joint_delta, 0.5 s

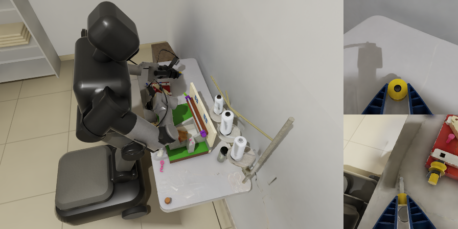R joints -48 -18 73 -88 115 -50 49, 181 173 45, -23 59 -77, 94 35 -1, 12. L joints 1 27 -9 -90 -28 38 19, 433 435 39, 75 42 -52, 51 -86 4, 26. Camera 115 -677 1085, 14 58 -80, 97 -23 0

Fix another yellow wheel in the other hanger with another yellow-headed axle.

R565475418517621609652488 L596645504307893519486474
